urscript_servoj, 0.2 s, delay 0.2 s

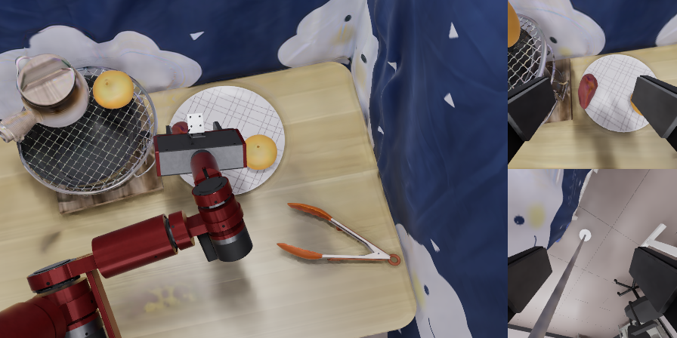R joints 137 -57 50 116 64 -123 -158, 289 -433 206, -1 0 -100, 61 -79 0, 78. L joints -118 -109 163 -72 22 94 -74, 522 124 184, 67 15 -73, 9 -99 -12, 78. Camera 48 39 1259, 35 -2 -94, -6 -100 0
servoj([2.3915, -0.9925, 0.8645, 2.0322, 1.1212, -2.1440, -2.7515]) # right
rq_move(1) # right
servoj([-2.0539, -1.8970, 2.8438, -1.2499, 0.3810, 1.6354, -1.2876]) # left
rq_move(1) # left

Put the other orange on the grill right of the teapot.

servoj([-1.9756, -1.8255, 2.8430, -1.2117, 0.3297, 1.2377, -1.1107]) # left
rq_move(2) # left
